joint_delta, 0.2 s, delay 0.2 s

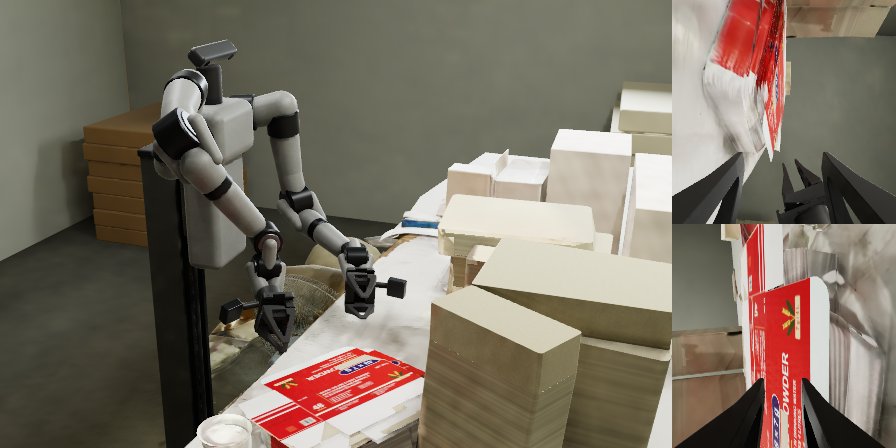R joints -75 59 -112 -101 -106 -45 -73, 366 -436 109, 57 -75 -34, -32 18 -93, 22. L joints -3 7 -38 -87 96 29 -5, 448 -189 91, 41 -91 -3, 5 -1 100, 49. Camera 926 -1647 841, -33 88 -34, 94 35 0

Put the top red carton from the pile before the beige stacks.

R564459518573483532510502 L500500500500500500500501
